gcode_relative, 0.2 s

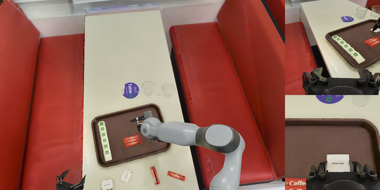R 593 14 28, 41 13 -90, 32 -95 1, 56. L 293 337 125, 79 -20 -59, -25 -97 -1, 89. Camera 61 -6 1308, 50 3 -87, 4 -100 -1

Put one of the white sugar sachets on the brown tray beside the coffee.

T1 G91 G1 X1.1 Y0.1 Z-3.6 A-0.1 B-0.6 C-0.7 S16.0
